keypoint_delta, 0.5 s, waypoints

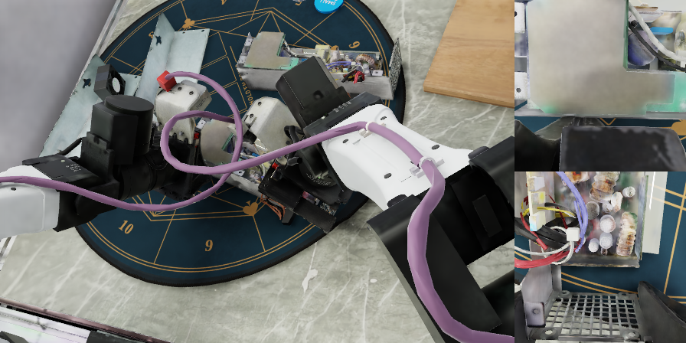R -120 670 339, -46 85 27, 52 1 86, 67. L -298 671 402, 34 74 57, 86 1 -52, 0. Camera 701, -27 83 48, 95 31 0

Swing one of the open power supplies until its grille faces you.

R432487445516496577547495513 L479491546539493469546493478
